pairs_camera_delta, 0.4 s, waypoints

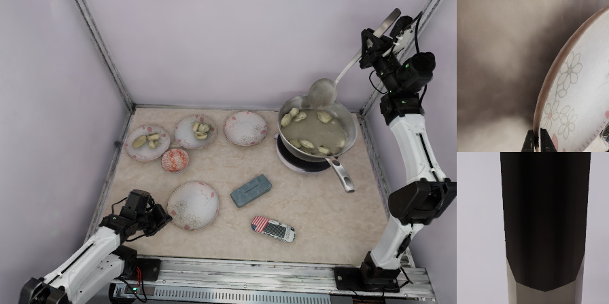R 399 -340 735, -37 -90 22, 91 -31 26, 9. L -222 249 950, 47 17 86, 67 -71 -23, 3. Camera 965, -1 -54 -84

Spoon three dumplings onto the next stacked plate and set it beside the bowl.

R: position x=+0 y=+0 z=+0 rotation rx=+0.1 ry=+0.0 rz=+0.0 grip=-9 | L: position x=+5 y=-5 z=+1 rotation rx=+1.0 ry=+1.6 rz=-0.4 grip=-3
